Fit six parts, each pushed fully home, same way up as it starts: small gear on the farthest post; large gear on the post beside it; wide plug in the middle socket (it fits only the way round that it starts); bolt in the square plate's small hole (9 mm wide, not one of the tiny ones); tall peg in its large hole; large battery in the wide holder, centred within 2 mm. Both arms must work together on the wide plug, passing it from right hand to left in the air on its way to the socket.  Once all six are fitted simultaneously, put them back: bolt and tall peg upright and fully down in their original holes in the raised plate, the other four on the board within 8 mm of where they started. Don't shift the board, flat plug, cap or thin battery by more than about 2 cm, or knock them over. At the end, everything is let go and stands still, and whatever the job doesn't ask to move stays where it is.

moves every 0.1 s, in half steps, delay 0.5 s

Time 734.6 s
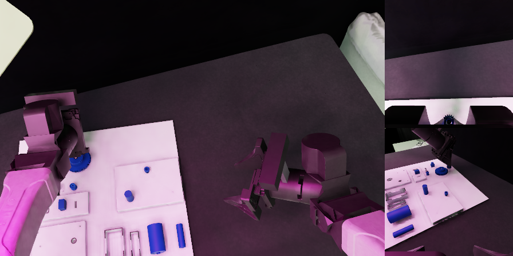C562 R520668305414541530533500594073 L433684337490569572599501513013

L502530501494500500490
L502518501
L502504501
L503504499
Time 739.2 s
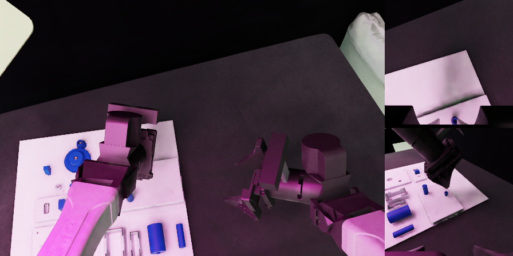C562 R520668305414541530533500594073 L472679320508579561599502485026

L504506487
L504506487
L504506487
L504502489
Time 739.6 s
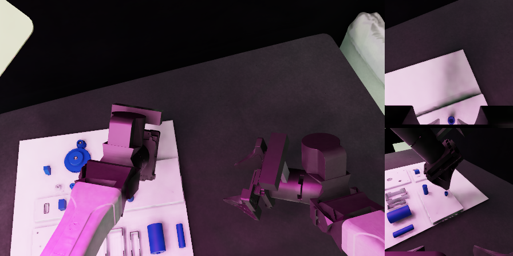C562 R520668305414541530533500594073 L473680320509579561599502484026

L504496495
L504490499
L503488503
L501488503
L501488503
L501488503
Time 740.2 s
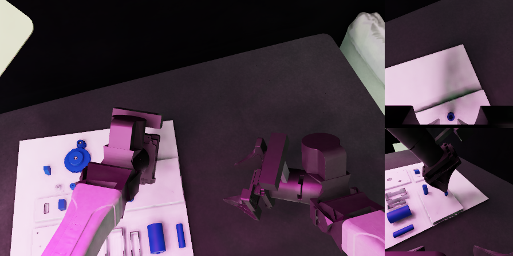C562 R520668305414541530533500594073 L473682318509581558599501483026

L499488502
L499490502
L499492502
hold
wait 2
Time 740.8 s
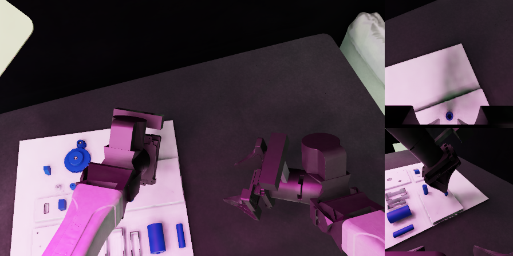C562 R520668305414541530533500594073 L474682318510581558598501483026

L501512504
L501522504498500499500
L500528506
L500530506
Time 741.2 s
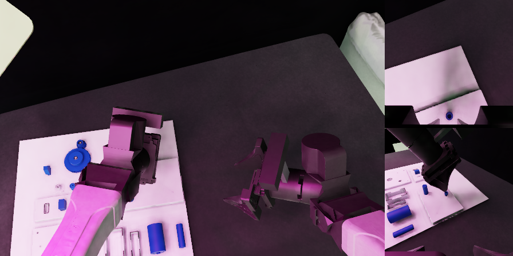C562 R520668305414541530533500594073 L474680318510580559598501483026

L500536506
L500542506496500501500
L500548506494500500500
L500552506493500502500
L499554508493500502500
L499544508
L501536509
L501530511
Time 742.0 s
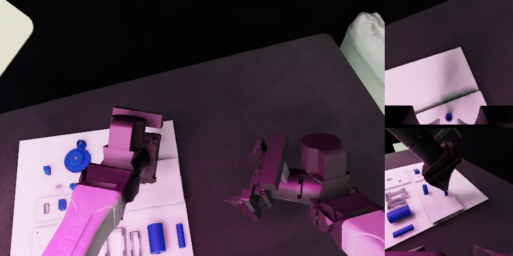C562 R520668305414541530533500594073 L474680318510579560598500482026

L501528511
L501528511
L501528509
L499524508
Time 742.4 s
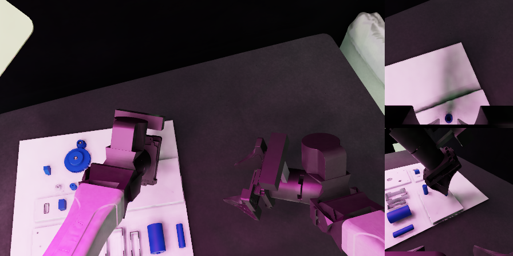C562 R520668305414541530533500594073 L474684318510581558598500482026

L500510506
L499496508
L500496506
L501496504
hold
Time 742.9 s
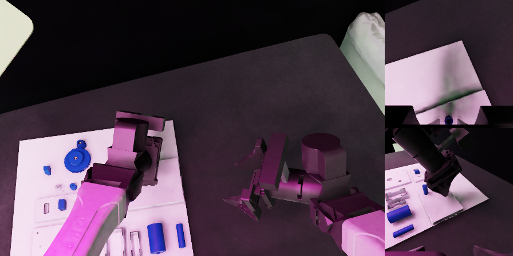C562 R520668305414541530533500594073 L474687318510582557598500482026

hold
hold
hold
hold
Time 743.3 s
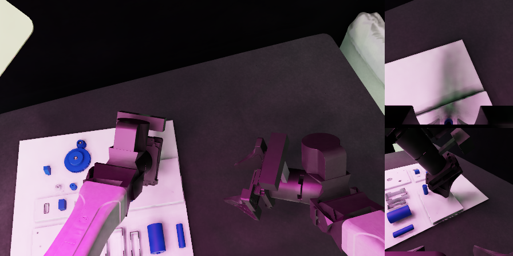C562 R520668305414541530533500594073 L474688319510581557598500482026

L501502498500500500474
L499502497500500500474
L501502498500500500487
L498502499500500500491
L498502499500500500491
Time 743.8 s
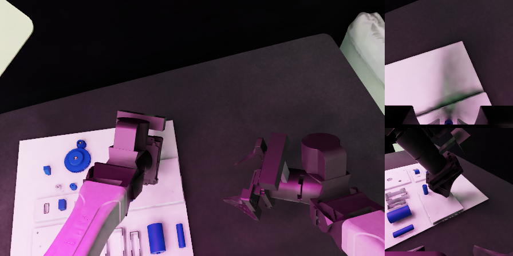C562 R520668305414541530533500594073 L474687319510581557598500482026

L501502498500500500491
L499488502503500499491
L501476504504500499491
L500458506509500499491
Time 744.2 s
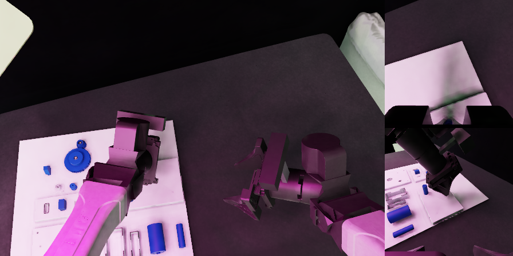C562 R520668305414541530533500594073 L474687319510581558598500482010

L501440509513500498491
L501426509516500497491
L503412511518500496491
L503410511520500496491
L503416511520500496491
L498406506520498496491
L494398500523498495491
L472406476518494496491
L453420452511488497491
L447444444505486497491
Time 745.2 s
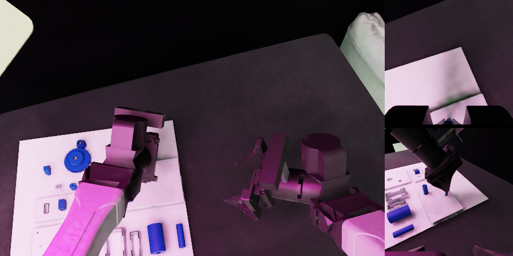C562 R520668305414541530533500594073 L474682320510579561598500482010

L434468440498482499491
L428486432494480498491
L427494423492480499491
L425492420492480499491
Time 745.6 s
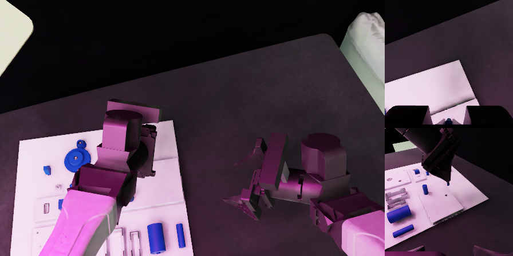C562 R520668305414541530533500594073 L474671320512573568598500483010

L427486421492480499491
L429484421492480499491
L428488419492480499491
L429492417490478499491
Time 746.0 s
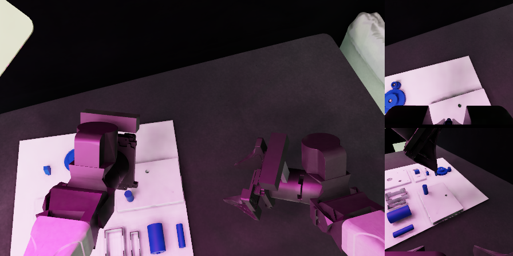C562 R520668305414541530533500594073 L465666312508572569599500489010

L429498415489480501491
L434506415485480499491
L436514413484482499491
L446516421484484499491
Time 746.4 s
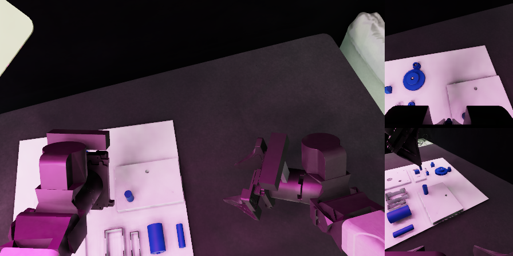C562 R520668305414541530533500594073 L454665302501574567600500498010

L465538435478490497491
L481552449475496498491
L492546461478498497491
L497558465476500496491
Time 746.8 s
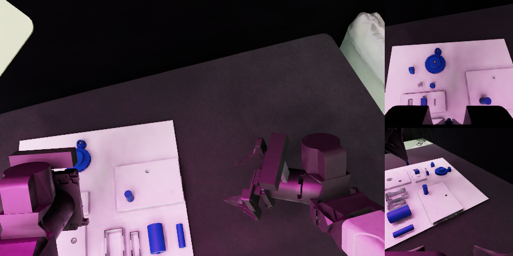C562 R520668305414541530533500594073 L443665292494576564600500509010

L498558468476500496491
L499556470478500497491
L499544472480500496491
L499536472484500497491
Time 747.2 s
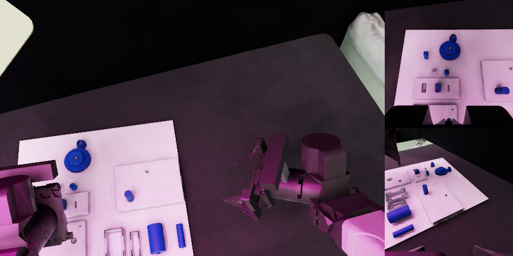C562 R520668305414541530533500594073 L437668286491580559599500516010

L498530474486500497491
L499530477486500497491
L499532477486498497491
L499532477486498497491
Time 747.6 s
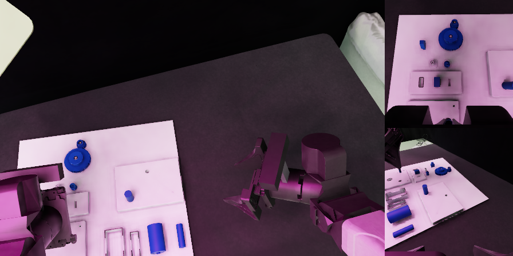C562 R520668305414541530533500594073 L437675285491585552599500515010

L499528478486498497491
L499524478488498498491
L498518480490498499491
L498510480492498497491
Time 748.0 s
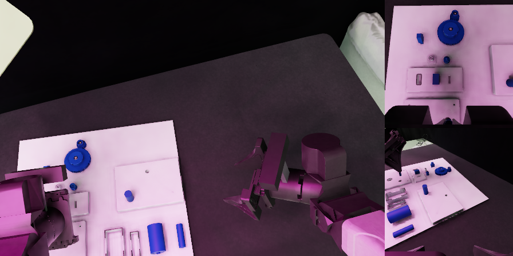C562 R520668305414541530533500594073 L437679284492588548599500515010

L497508482492498497491
L497506482492498497491
L497506482494498498491
L497506482494498498491
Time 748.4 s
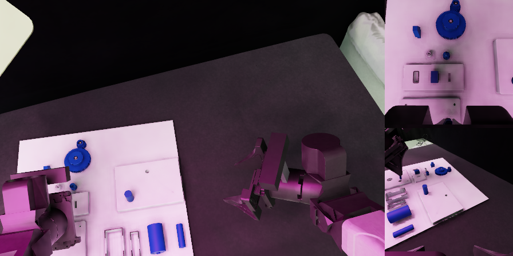C562 R520668305414541530533500594073 L437683283493589544599501515010

L499504485
L501504485
L501502490
L502500494
hold
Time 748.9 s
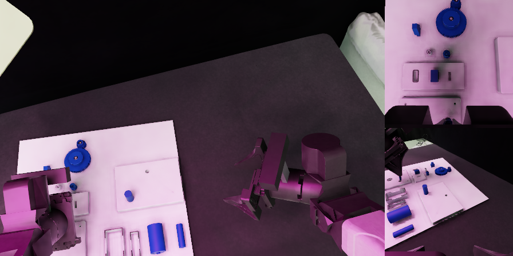C562 R520668305414541530533500594073 L437683283493590543599500516010

hold
hold
hold
hold
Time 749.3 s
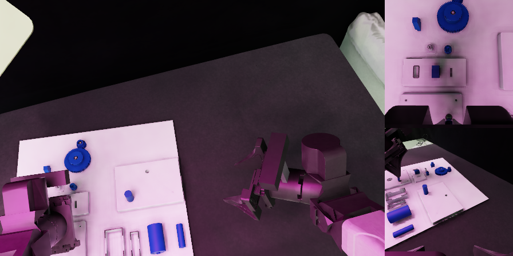C562 R520668305414541530533500594073 L437684281493591541599500516010

L499496502
hold
hold
L499496502
L499496502
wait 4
L501504504498500499491
L499510508
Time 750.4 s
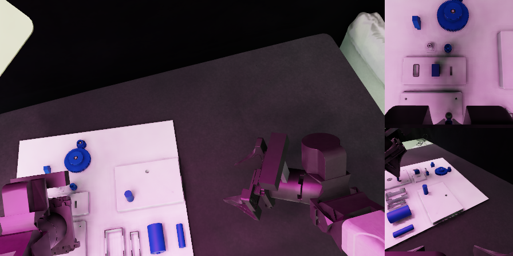C562 R520668305414541530533500594073 L437684280493591541599500516010

L499512508496500499491
L499516508
L499518508494502500491
L499518508
L499514510
L499510508
L499510508
L499510510
L499510508
L500510506
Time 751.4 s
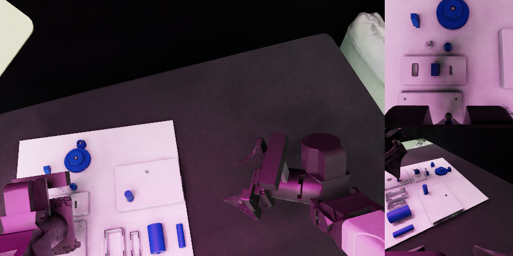C562 R520668305414541530533500594073 L437685280494591540599500516010

L500508500
L501506496
L501502496
L501502496
L501502496
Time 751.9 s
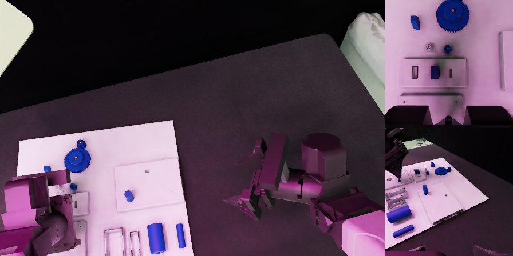C562 R520668305414541530533500594073 L437686281493591540599500516010

L501502496
L501502496
L499502496
L499502496
L501502496
L501502496
L501502496
L499502496
L501502496
L501502496
L501502496
L501502496
L499502496
L501502496
L501502496512498502491
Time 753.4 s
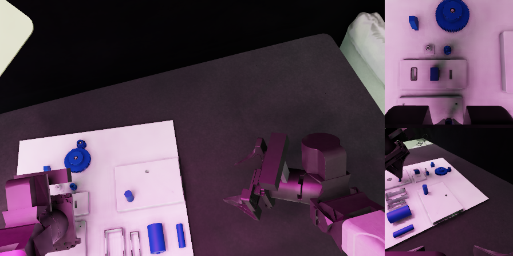C562 R520668305414541530533500594073 L437686282494592539599500515010

L501504498526498504491
L499506496532498504491
L499506496532498504491
L501508496524498504491
L501510496520498503491
L500504500514498503491
L498502499508498501491
hold
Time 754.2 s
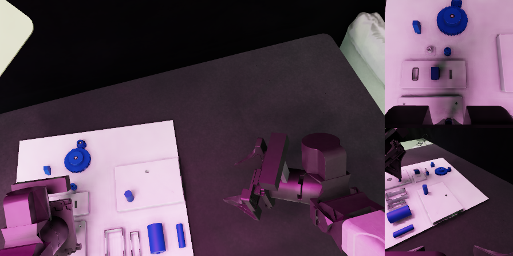C562 R520668305414541530533500594073 L437686281492587550599500515010

hold
hold
L500500500502500501515
L499500502500500500515
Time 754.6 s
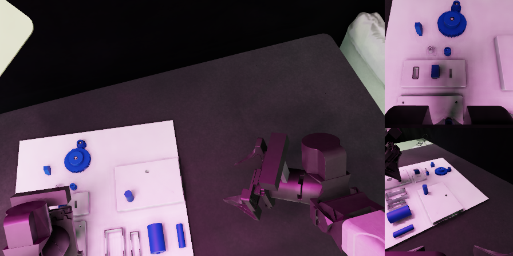C562 R520668305414541530533500594073 L437688280491582556599500515010

L500500500500500500514
L499496504
L498472512510500501500
L496450518518500504500
L497432520524500504500
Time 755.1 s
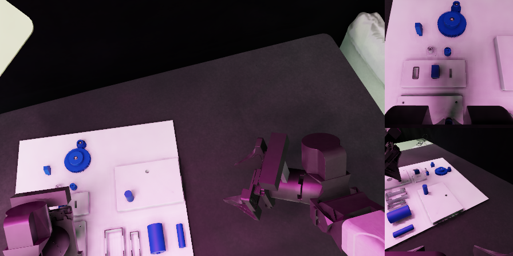C562 R520668305414541530533500594073 L437688280491582556599500515018

L497418522528500505500
L496426520524500504500
L497440516520500503500
L508438520520502503500
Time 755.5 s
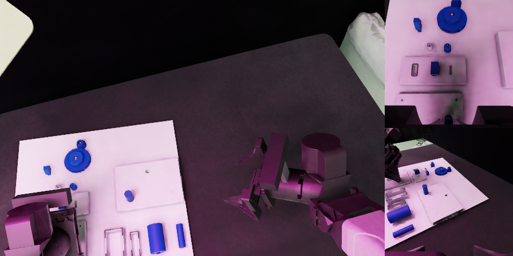C562 R520668305414541530533500594073 L437688280491583555599500515023

L520426528522506503500
L543432542518512504500
L562442554512518502500
L564452560506518500500
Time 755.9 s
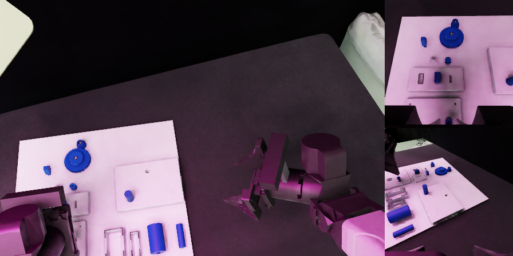C562 R520668305414541530533500594073 L437680281490577563599500515023

L564468560502516501505
L564480555496516499505
L565484551494516500500
L561484550496516499500
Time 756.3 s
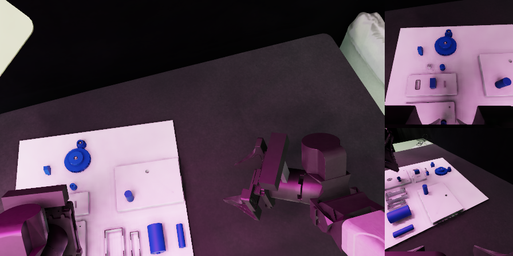C562 R520668305414541530533500594073 L441674284492573567599501511023

L555482544498514499500
L549484537498512499500
L542484533498510499500
L534482530499508497500
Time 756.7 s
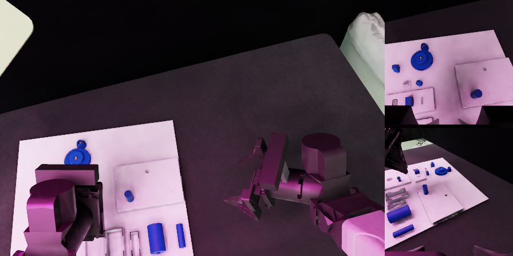C562 R520668305414541530533500594073 L452672292500574567600501499028

L523490525499506497500
L515496518498504499500
L510500514
L511502512498502499500
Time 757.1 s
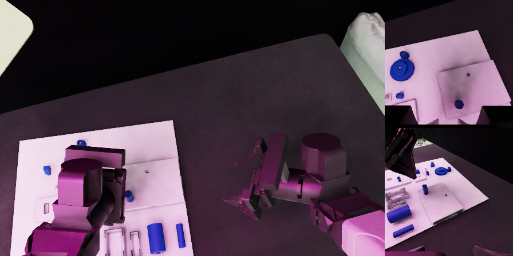C562 R520668305414541530533500594073 L461672298505577564600501491028

L509498516
L509498516500502500500
L509494518
L511486518
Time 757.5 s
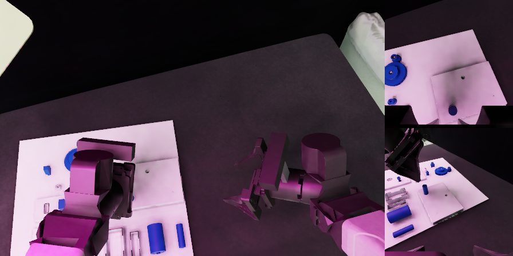C562 R520668305414541530533500594073 L464673300506579562599501489028

L508482520505502497500
L508478520507502498500
L506478521507502498500
L506480519507502498500
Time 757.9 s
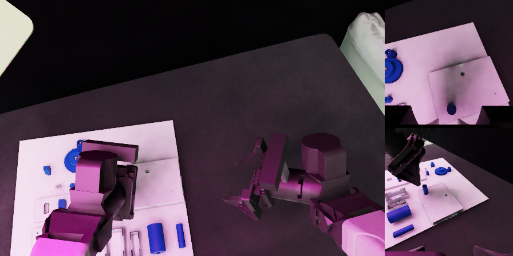C562 R520668305414541530533500594073 L464677299506581558599501488028

L506480519507500498500
L505482516505500497500
L504488512
L503496505
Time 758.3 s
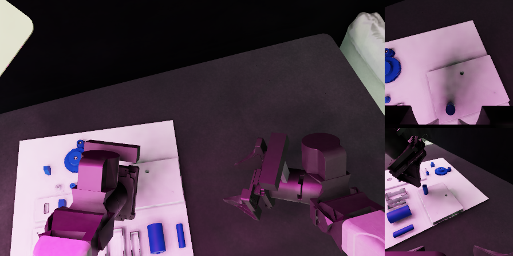C562 R520668305414541530533500594073 L464678299506582557599501488028

hold
L501504496
hold
hold
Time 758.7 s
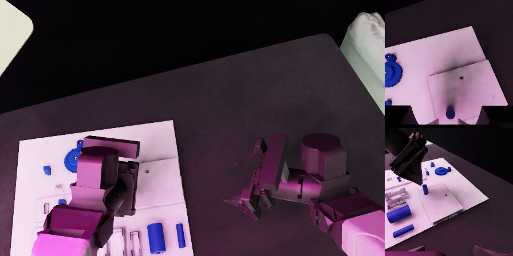C562 R520668305414541530533500594073 L465675301507580560599501488028

hold
L500514500
L501524503496500501500
L501524503
L503524505
L501518509
L503516511503502499500
L501514509
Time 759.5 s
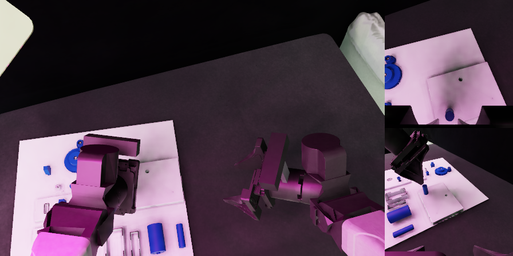C562 R520668305414541530533500594073 L465676302507580559599500487028

L501514509
L501514509503500499500
L499518508
L499520508500500500500
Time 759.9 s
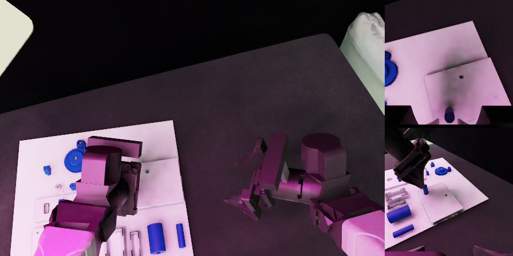C562 R520668305414541530533500594073 L465680301507582557599500487028

L498516506
L498510506
L498502506
L498498506
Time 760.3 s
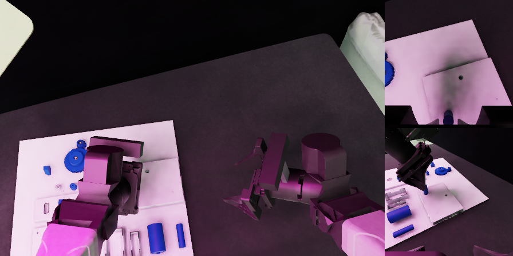C562 R520668305414541530533500594073 L466681302508582556599499487028

L498498506
L498498506
L500498506
hold
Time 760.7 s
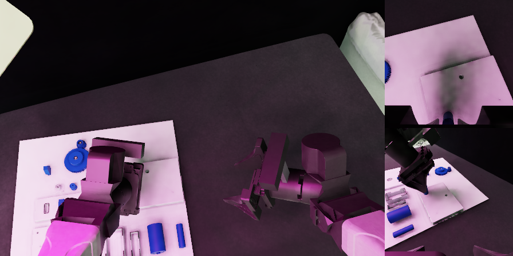C562 R520668305414541530533500594073 L466684302508583555599499487028

hold
hold
L499504497
L499504496
L499504496
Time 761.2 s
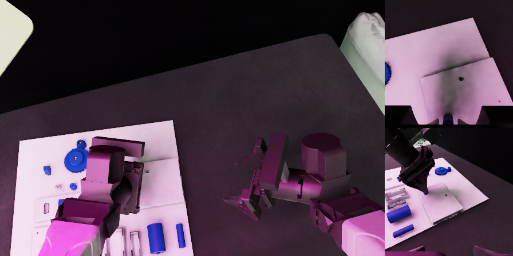C562 R520668305414541530533500594073 L466684303508583556599499487028

L499504496
hold
hold
hold
L498500499500500500472
